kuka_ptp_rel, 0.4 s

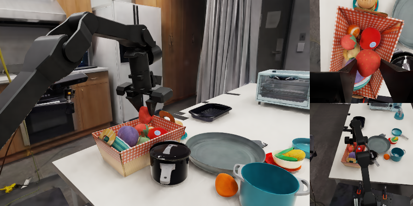R joints 23 140 134 -74 0 7, 472 196 159, 15 7 -99, 27 -96 -2, 37. Camera 109 -312 367, 60 75 -27, 78 -63 -3

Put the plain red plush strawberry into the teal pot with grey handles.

PTP_REL {A1 -3.81, A2 0.42, A3 0.27, A4 1.53, A5 0.57, A6 -0.55}
GRIP(31.8)
